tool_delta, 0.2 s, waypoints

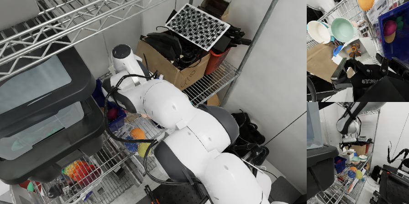R -115 906 653, -1 97 23, -97 4 -23, 79. Camera 1098, 1 85 53, 100 -1 0

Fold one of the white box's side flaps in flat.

R502501498497493474504
